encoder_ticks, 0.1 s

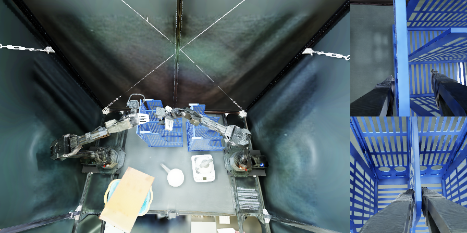R joints -26 22 -27 24 54 -33, 191 109 272, -2 72 -70, 100 3 0, 3. L joints 24 -20 20 32 70 -77, 228 219 269, 58 -11 -80, 4 -99 17, 29. Camera -185 17 1139, 44 -1 -90, 2 -100 2
1753,2301,1737,2321,2662,1667,3,2319,1822,2276,2408,2843,1170,29

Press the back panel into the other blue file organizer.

1754,2301,1749,2323,2657,1660,0,2357,1806,2250,2336,2808,1193,30
